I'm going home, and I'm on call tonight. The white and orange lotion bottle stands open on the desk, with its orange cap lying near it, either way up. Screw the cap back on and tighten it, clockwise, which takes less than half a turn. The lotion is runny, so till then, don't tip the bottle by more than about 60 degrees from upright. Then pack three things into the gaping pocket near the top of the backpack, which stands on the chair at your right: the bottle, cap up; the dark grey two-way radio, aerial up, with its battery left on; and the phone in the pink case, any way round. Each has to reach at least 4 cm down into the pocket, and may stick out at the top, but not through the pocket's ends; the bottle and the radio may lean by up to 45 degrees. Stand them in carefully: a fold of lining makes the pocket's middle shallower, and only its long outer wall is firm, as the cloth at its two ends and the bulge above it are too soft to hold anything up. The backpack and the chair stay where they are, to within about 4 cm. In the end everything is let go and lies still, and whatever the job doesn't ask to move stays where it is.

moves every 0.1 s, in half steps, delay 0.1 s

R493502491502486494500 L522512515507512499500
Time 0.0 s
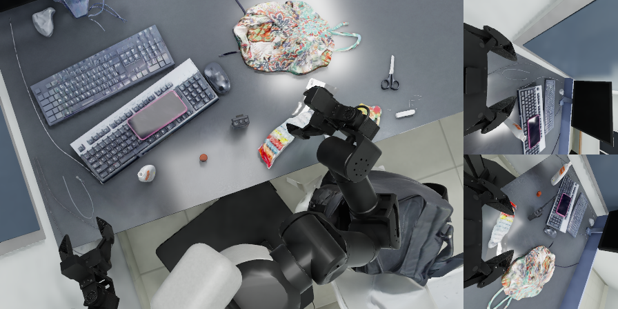C588 R543821296450582527549502587093e591798210 L393820217460558571587500549093e441803101

R484504481504470491500 L542526530516524498500
R476506469506456485494 L575554539519540495500
R474508464509448482494e550454499 L593566546522548494500
R469508459509442482492e562440506 L602570546520550497494
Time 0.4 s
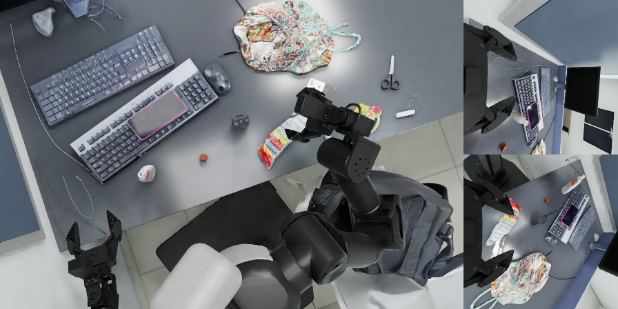C588 R539821292451585519527494596091e594796209 L402824225477546586595494530093e440796091

R475508460509442478495 L602566546519550501494
R475508462508444480494 L606558547517552505485
R470510458507442481495 L606548547518552509487
R469512459507442481493e544434541 L582536537511538509487
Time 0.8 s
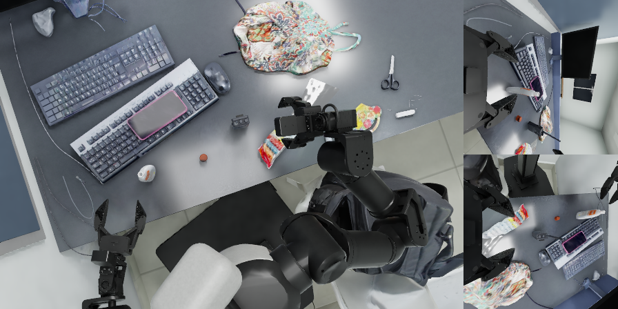C588 R533823284458591506483486598083e603785213 L423834236510532594600495491083e434794091

R467512459509442484495e544426550 L557528525508528507492
R470516458509442484493 L529510514505514504500
R468518457508442486495 L507506505
R465518458507442488492
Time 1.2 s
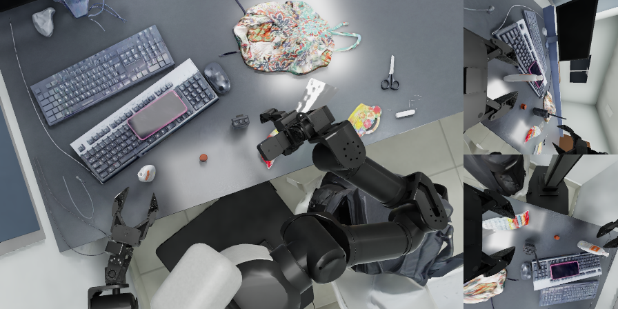C588 R526825276468595497443484581076e610774223 L433838240524528593597500475072e431797096

R463520459508442490494e505446573
R460522460507440492491e497442581
R462524455506438491494
R457526461505440493491
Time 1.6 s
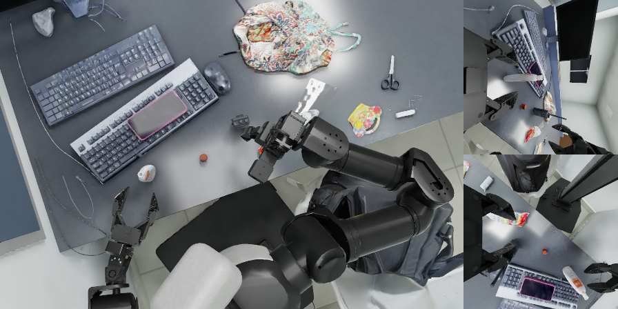C588 R517828268477597491413484547068e609763238 L433838240524528593597500475072e431797096

R456526465507440494494
R456528471507440494491
R454528475507440494494
R458530485509438493493
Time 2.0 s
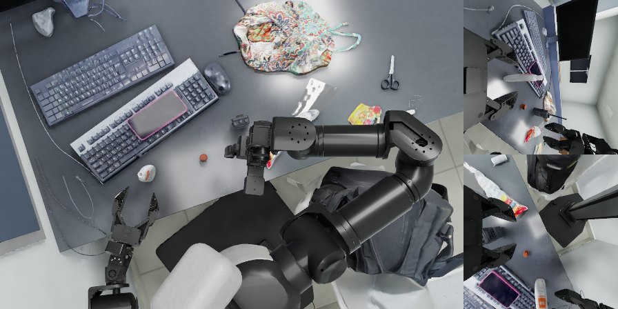C588 R506833261483598487401484506059e597745261 L433838240524528593597500475072e431797096

R461534491512438492500
R453538494512440492495
R447538498511438494500
R442538505510438496500
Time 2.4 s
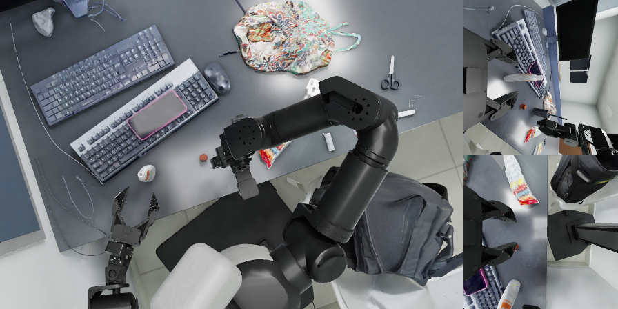C588 R496840259493599490409489461053e566722280 L433838240524528593597500475072e431797096

R441538508512440496500
R438538509512442498495
R436538509510440497495
R451528510510454497500
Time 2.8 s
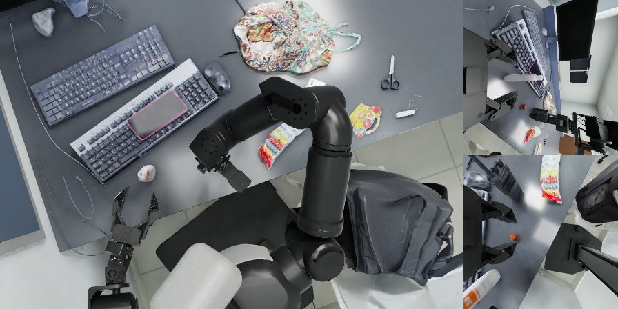C588 R484847260498600496435496425049e541721283 L433838240524528593597500475072e431797096

R463520507507468499500
R482510501503484499500
R494504500
hold
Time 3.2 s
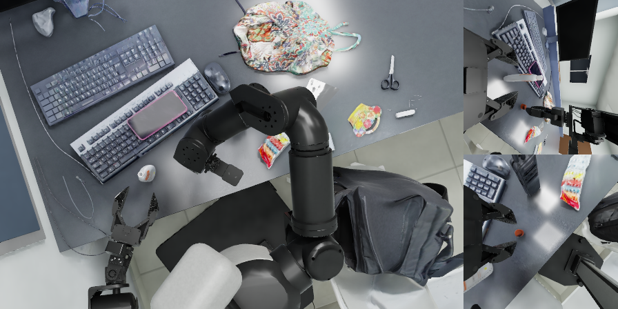C588 R477851261500600500450500413047e529722282 L433838240524528593597500475072e431797097

hold
R498510499 L503506514500500500494
R498520499 L507510531500500500494
R498530499500500500493 L511516548501500498485
R498536499500502500493 L514518557501500498488
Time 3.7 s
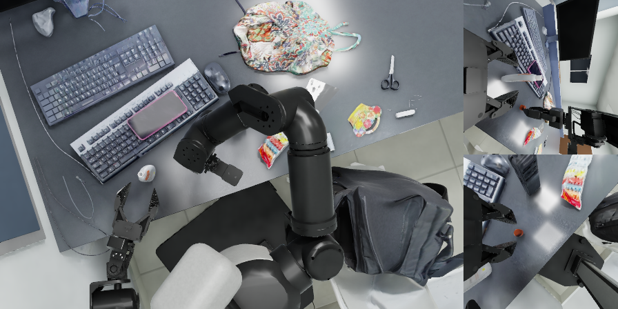C588 R477853261499600500451500413046e528724282 L434839244524528593597500475067e431800100

R500532500500502500492 L511514548500500500487
R500524500500500500495 L507508535500500500492
R500512500500500500460 L504506517500500500460
R500504500500500500461 L502504505500500500460
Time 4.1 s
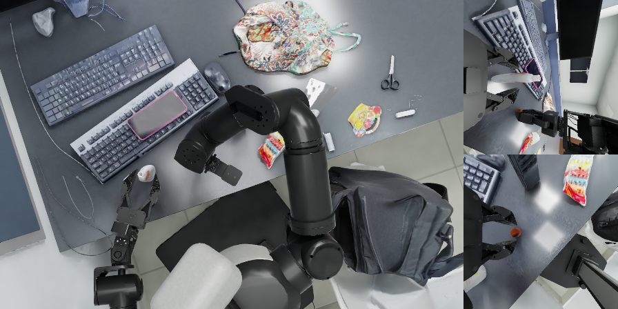C588 R477859261499600500450500413034e526727282 L436842253524528593597500475049e432804108

R500502500500500500472 L500502500500500500460
R500502500500500500476 L500502500500500500474
R499500502500500500476 L498502499500500500475
R499500502500500500476 L498502499500500500475
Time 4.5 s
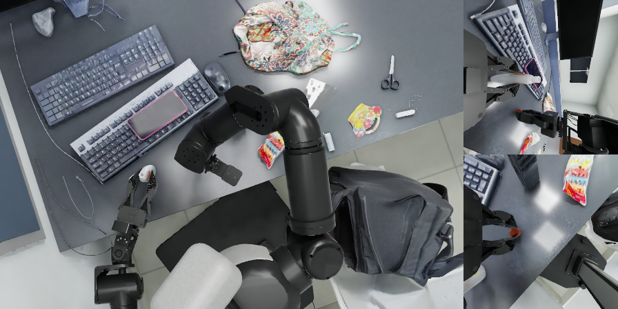C588 R477859261499600500450499413025e526728282 L436842253524528593597500475026e432805108

L500502500500500500475
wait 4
R498472499500484500490
R498442499500470500490
R479420498502454501490
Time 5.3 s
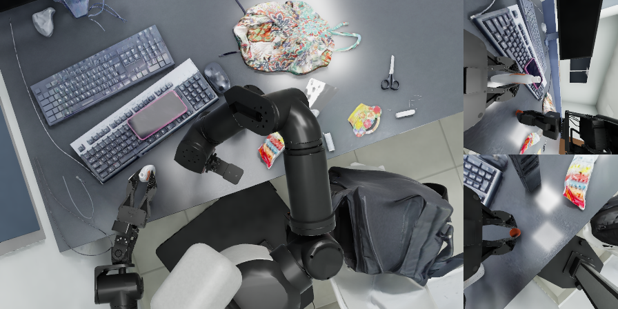C588 R478856261500600499457499410025e525725282 L436842253524527593597500475026e432805108

R467412495502444501490
R457410494501440503490
R455414495501440503490
R455416493501440503490
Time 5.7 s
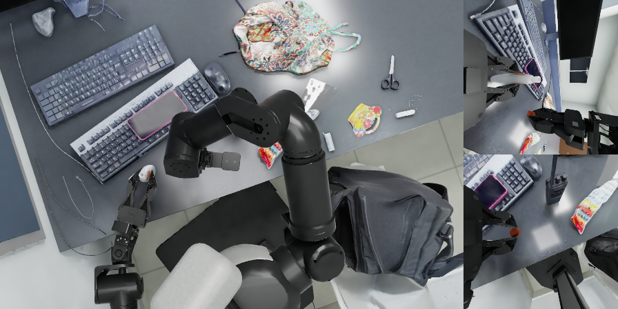C588 R473839259501600499496499400025e522713277 L436842253524527593597500475026e432805108

R456416491501440503490
R454418490501442503490
R454420486501442503490
R447430483501444503490
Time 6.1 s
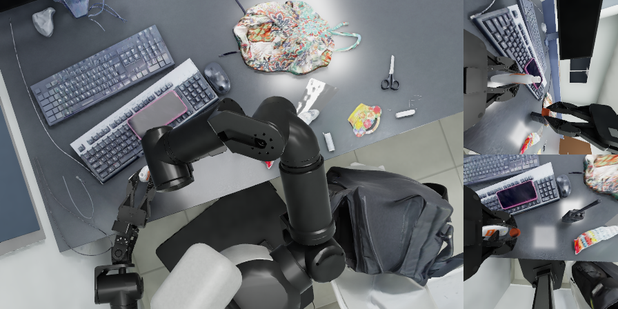C588 R465823257501600499539499408025e518705272 L436842253524527593597500475026e432805108

R442438479501448503490
R432452477502452501490
R424462474502456501490e462494476
R416470473500458500490e455504478
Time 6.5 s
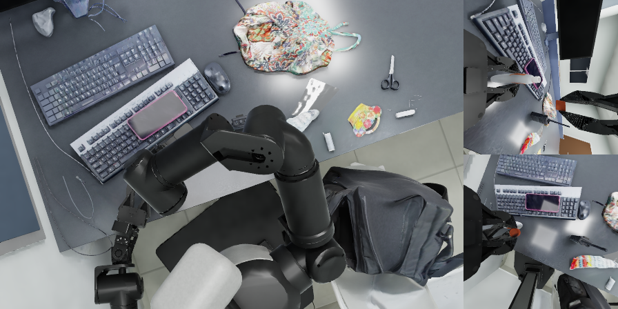C588 R452812254501600500570500428025e513700267 L436842253524527593597500475026e432805108

R411476468497460501490
R431484479499472502490
R453488488502482501490
R478494495502490501490
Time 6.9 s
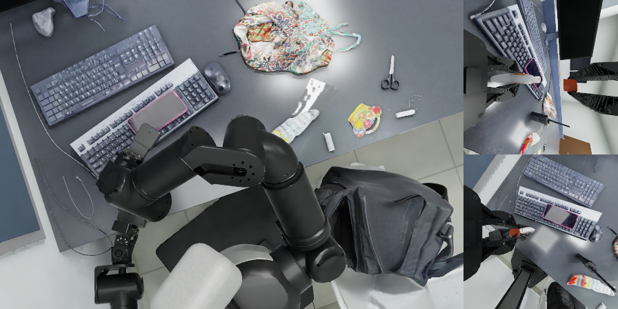C588 R437807248500600499585500448025e505700263 L436842253524527593597500475026e432805108

R494498500e497508503
Re501510507
hold
hold
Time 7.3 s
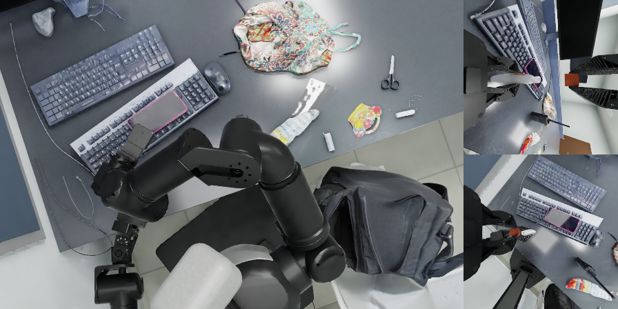C588 R435807248500600500587500451025e504701262 L436842253524527593597500475026e432805108

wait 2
R500514500
R500530500
R502548501
R502558501
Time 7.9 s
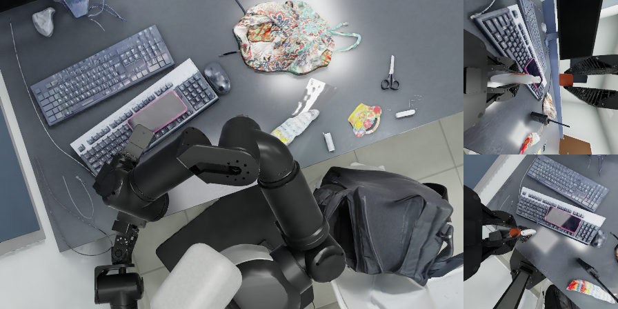C588 R435810248499600500587501450025e503704263 L436842253524527593597500475026e432805108

R503554499e486550518
R501546498e490550520
R500536494
R499528497
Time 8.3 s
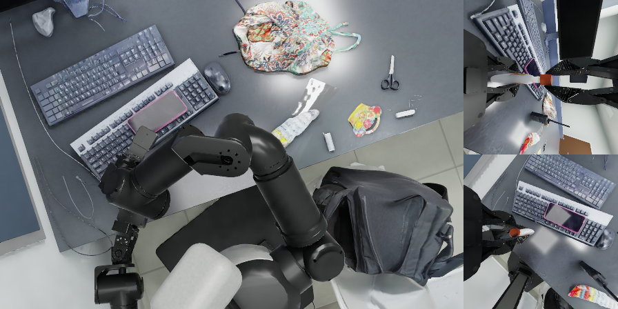C588 R435820248500600500587500451025e501712266 L436842253524527593597500475026e432805108

R500520500
R500516500e498526510
R500510500e501522509
R501504498
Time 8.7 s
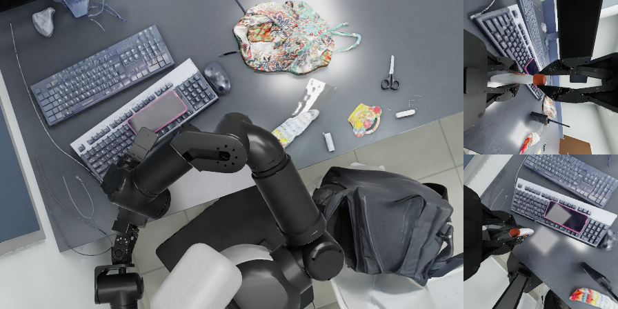C588 R435824248500600500587500451025e500715267 L436842253524527593597500475026e432805108

hold
hold
R500500500500516500490
R500504500500530500490
R498508499500550500490
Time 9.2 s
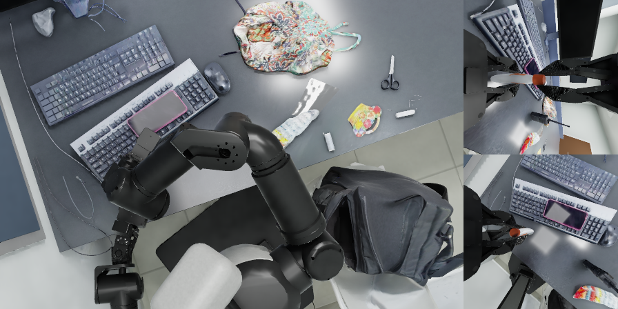C588 R435824248500600500583500444025e500718268 L437842253524527593597500475026e432805108

R498508499500566500490
R497508497498570499490
R497510497497570501490
R496510499497570501490e492500493
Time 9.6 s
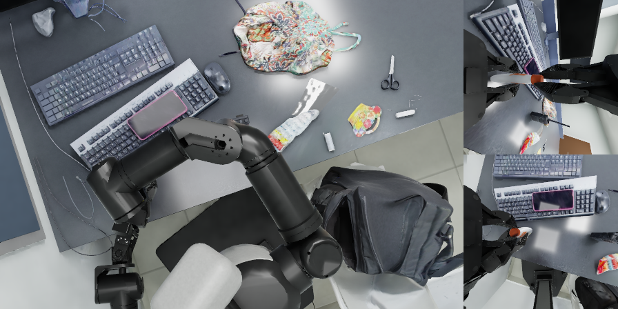C588 R435825248500600501550501413025e496728268 L437842253524527593597500475026e432805108

R498508499497576501490e500468494
R499506504500584500490e508466501
R500504504499590497490
R502504505499588497490
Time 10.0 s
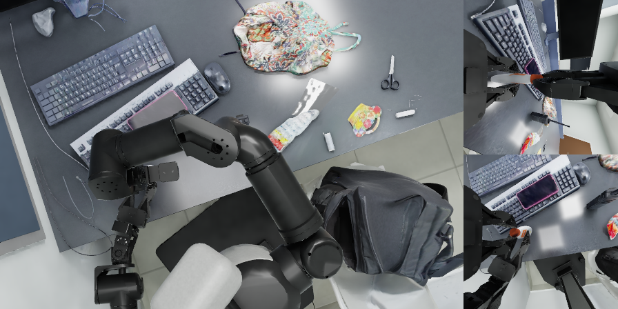C588 R435825248499600500505500400025e497727268 L436842253524527593597500475026e432805108

R505504504501582498490
R506506502501572498490e539512531
R500500500500500500490
R500500500500500500490
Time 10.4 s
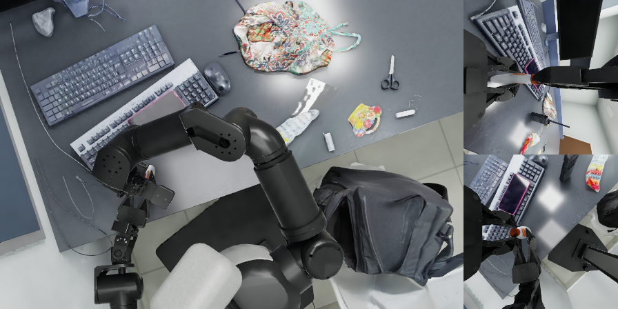C588 R435825248499600501458500409025e502724271 L436842253523527593597500475026e432805108

R497500503503518499490
R500500500500510500490
hold
hold
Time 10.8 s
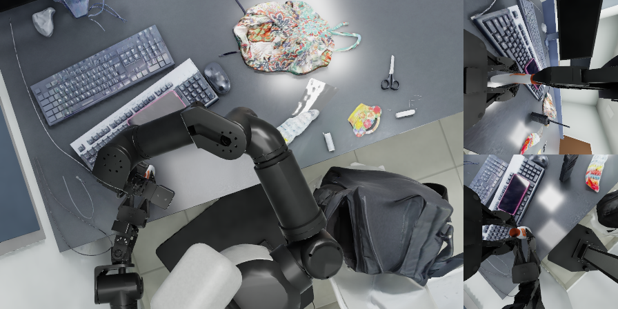C588 R434825248499600501454501411025e503725272 L436842253523527593597500475026e432805108

R499500502500516500490
R499500502500532500490
R499500502499536502490
R499500502499534502490e521518517
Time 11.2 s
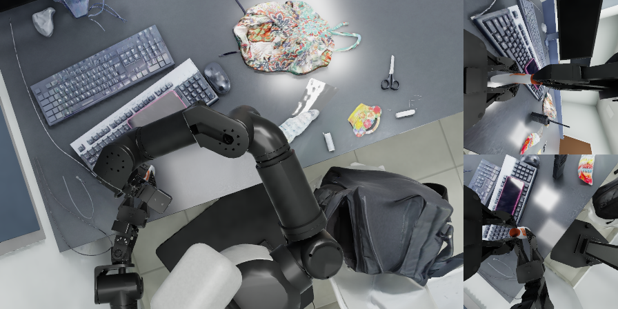C588 R434825248500600501442501419025e504725273 L436842253523527593597500475026e432805108

R499500502500518500490e514518512
hold
hold
hold
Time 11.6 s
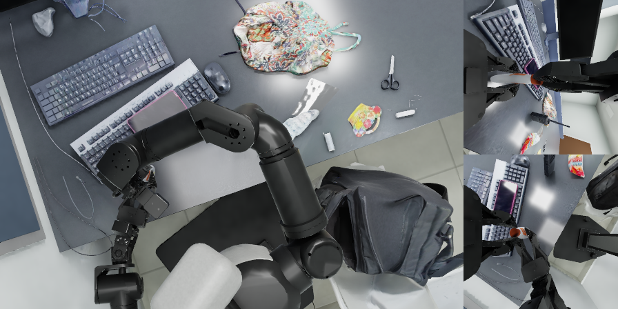C588 R435825249500600501433501425025e507727275 L436842253524527593597500475026e432805108

hold
R499500502 L499498497500500500534
L499498497500500500534
L498498499500500500529
L497494501500500500513
R500484500e509508506 L493488486
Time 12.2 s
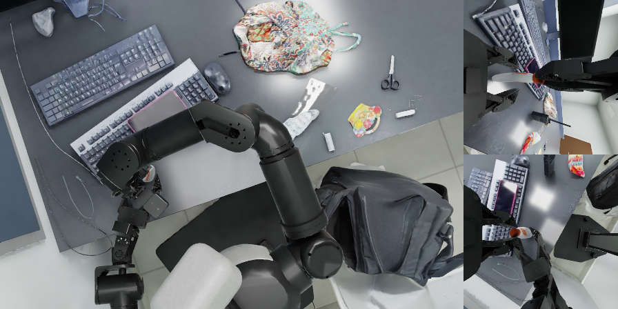C588 R434825249500600501433501426025e507727275 L437843252524528593597500475056e432804107

R501466498e512502507 L488484471
R508450497499502504490 L483484450
R516440498498502506490 L482482439
R553454507493510517490 L484484448
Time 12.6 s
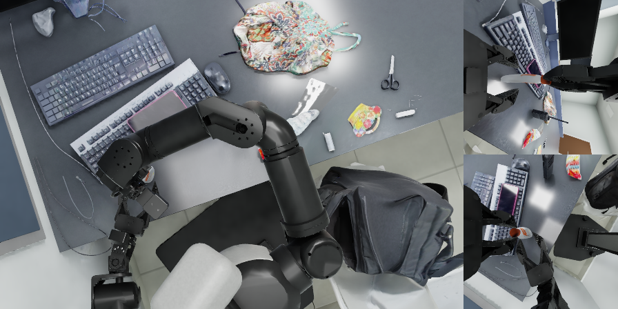C588 R436818249498600501432499427025e513727277 L435840245524528593597500475058e431801102

R588472507487518527490 L489488463
R618488507484522530490 L494492483
R622490502483522532490 L496498494
R626494499483524532490
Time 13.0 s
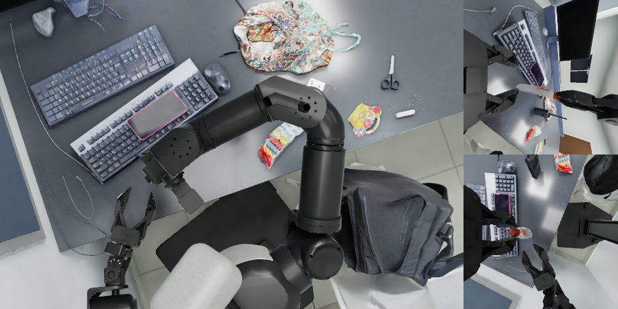C588 R453813251478597493425479438025e544726283 L433838239524528593597500475058e430796096

R622496497484526530490
R620502486481528527490
R619504479478530523490
R615512467476532516490
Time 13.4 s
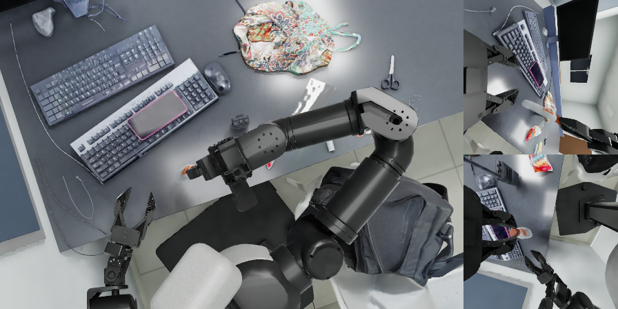C588 R477812251456589488422455457025e587737270 L433838239524528593597500475058e430796096

R611516461478534513490
R610518452476534512490
R608520451473536508490
R608522453474538507490
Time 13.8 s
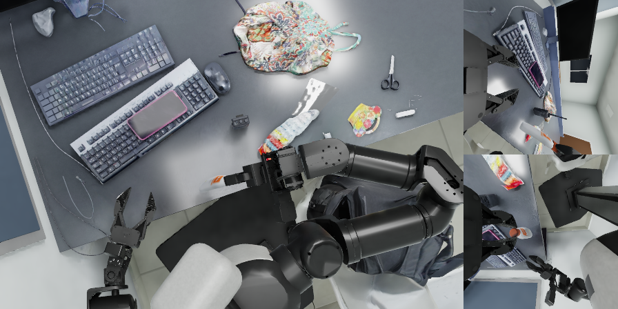C588 R501816244444582486419443485025e615747232 L433838239524528593597500475058e430796096

R609520454474538505490
R612516457474538500490
R612510457474538496490e470456344
R610502456474538490490e463444373
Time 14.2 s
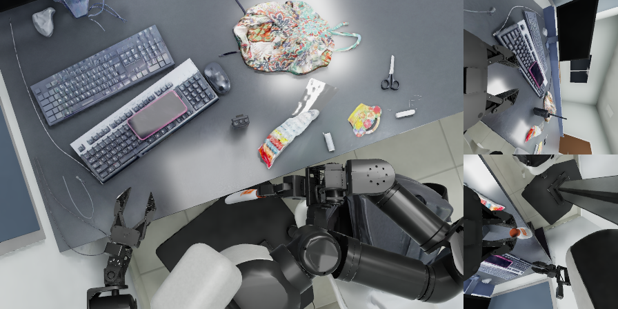C588 R523819234439578486421441516025e617742193 L433838239524528593597500475058e430796096

R610500456473538487490
R614494453471538482490
R615492451470538479490
R613490449470536479490
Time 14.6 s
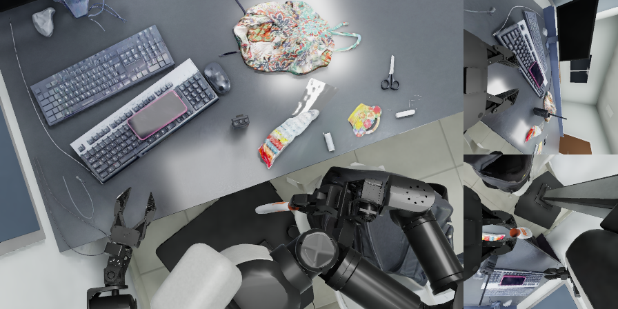C588 R546819225443581487425455548025e609727174 L433838239524528593597500475058e430796096

R612490448472536478490
R603490442477534476490
R592490438483534474490e440416473
R579488433488534471490e421406472
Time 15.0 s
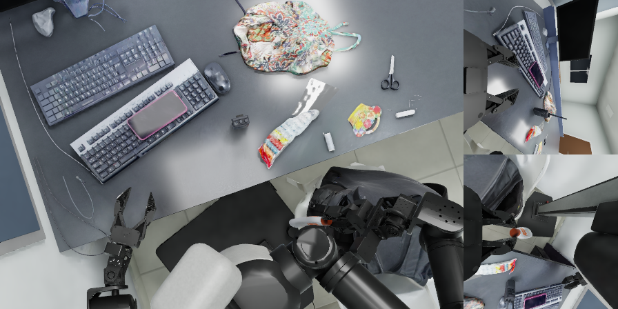C588 R568817215453587486435477572025e599710168 L433838239524528593597500475058e430796096

R575488427492532467490
R562488421498532462490
R556484408499530461490e382324649
R546482396497530460490e390376639
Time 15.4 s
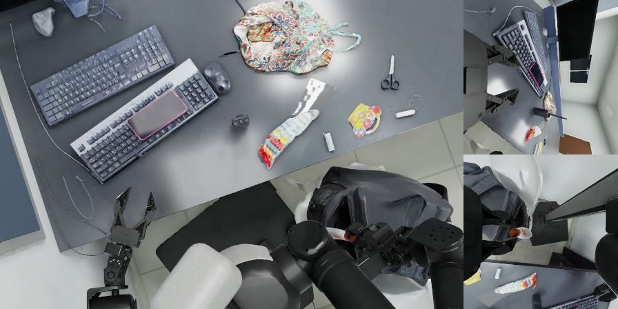C588 R584816203474596496451490586025e581684175 L433838239524528593597500475058e430796096

R540482395497530460490
R525488422499526471490
R515492448501520481490e474484528
R503498476501510492490e492492520
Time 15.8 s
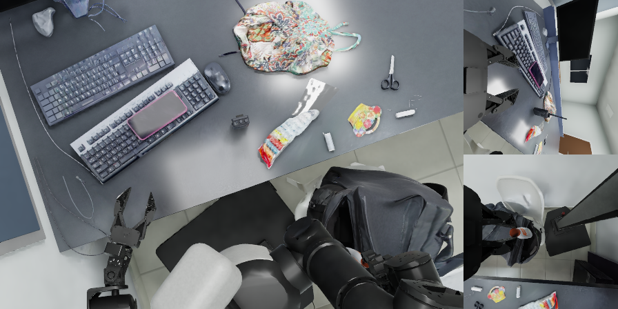C588 R593813187499600500466500594025e565668192 L433838239524528593597500475058e430796096

R494498487
R494500498
R496500499
R496502499
R496502499
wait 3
R504524500
R508546501499500497490
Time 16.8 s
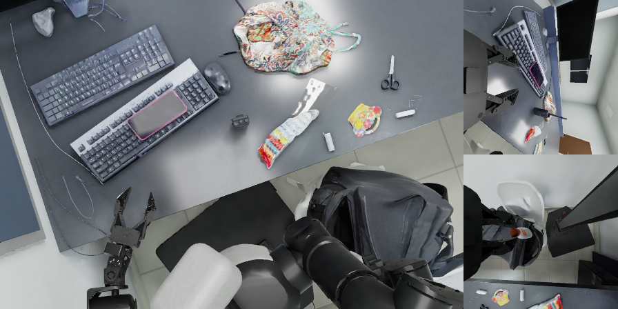C588 R593814185501600499469501595025e566669194 L433838239524528593597500475058e430796096

R511572504499500497490e595540495
R508588507499500497490e616558502
R499596504
R494596504
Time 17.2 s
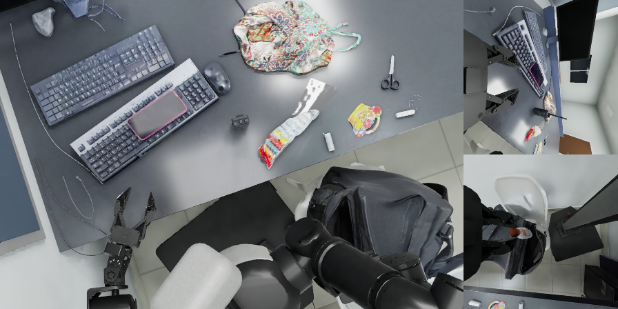C588 R597829185505600497469504595025e583677191 L433838239524528593597500475058e430796096

R498590506e588588475
R499584504e576586483
R496568500
R495554502
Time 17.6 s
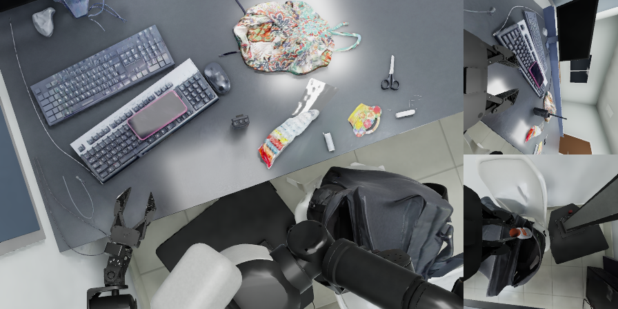C588 R597846185504600498469504595025e599693186 L433838239524528593597500475058e430796096

R497534503
R499520502
R502510501
R502504501
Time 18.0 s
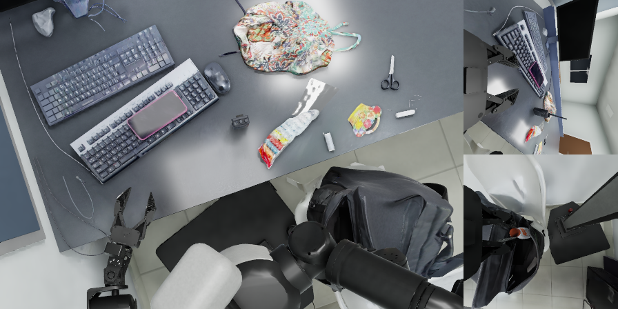C588 R597852185503600498469503595025e604701184 L433838239524528593597500475058e430796096

hold
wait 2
R502500501500500500520
R501500498500500500520
R500498500500500500517
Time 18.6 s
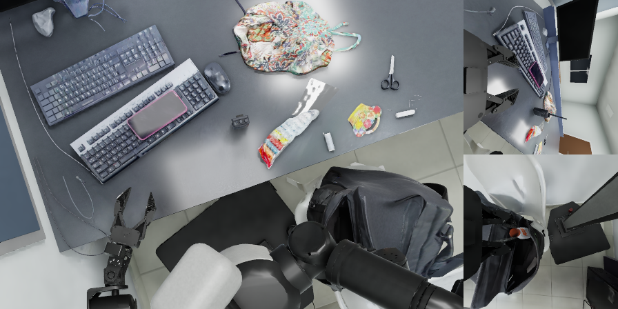C588 R597852185503600498469503595031e604701184 L433838239524528593597500475058e430796096

R498498499500500500507
R497480501
R497460501
R494442504499500502500
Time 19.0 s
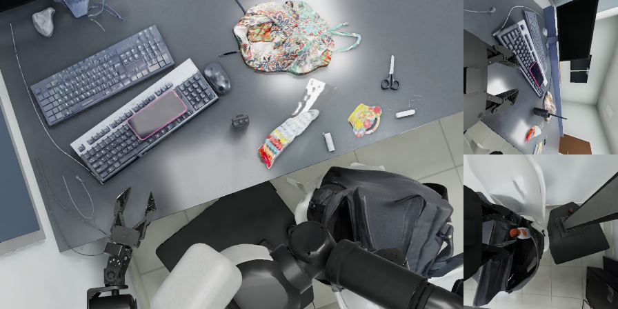C588 R596850185503600498469503595043e603698185 L433838239524528593597500475058e430796096

R488432508
R456456528496498511508
R424482545492498520508
R400500561491496527514
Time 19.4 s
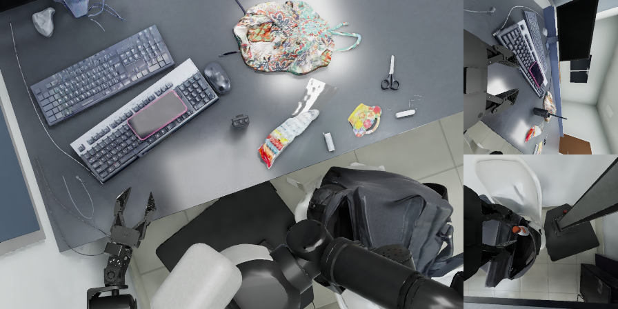C588 R590840188497600495469504595046e598689191 L433838239524528593597500475058e430796096

R391506566490494530510
R387510571492494531514
R389512572492494529510e550566509
R385510570492494531514e553582507
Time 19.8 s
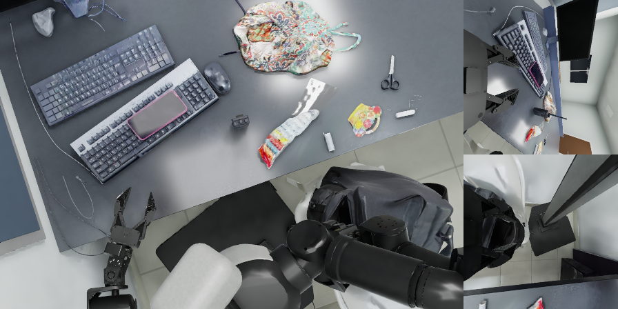C588 R568842200477596486466506594061e605696198 L433838239524528593597500475058e430796096

R383510576494494532510
R386512575494494532514
R386512573492496531510
R390508570493494527514e532614558
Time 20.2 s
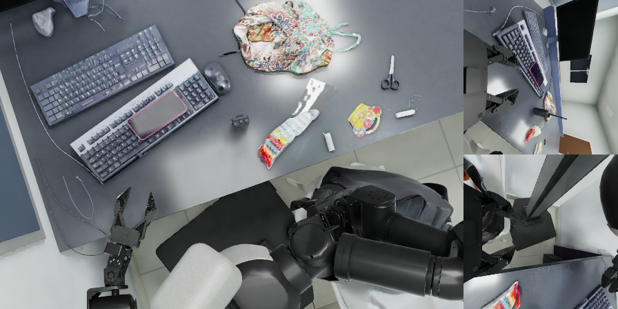C588 R545844213457588478462505593076e615715205 L433838239524528593597500475058e430796096

R390504570495492524510e521612567
R386496568498490516511
R389488567500486511507
R386472564504478501500
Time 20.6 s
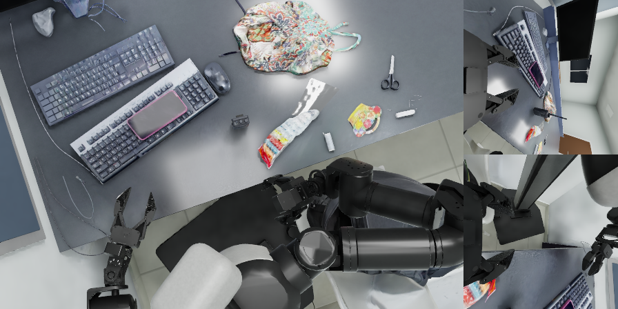C588 R523845226448580471457505590089e618736222 L433838239524528593597500475058e430796096

R389468565507474492500
R382456562511470489500
R385456566512470486500
R392458571514472486500
